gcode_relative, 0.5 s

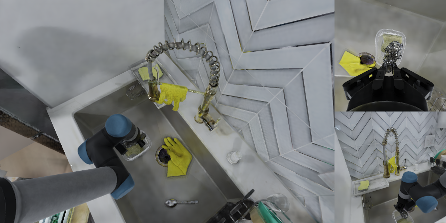R 609 23 -101, 18 5 -98, 8 99 7, 15. Camera 487 -257 727, 35 28 -89, 64 -77 0

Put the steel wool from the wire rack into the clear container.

G91 G1 X-8.1 Y2.0 Z-47.7 A0.0 B0.0 C0.0 S0.0
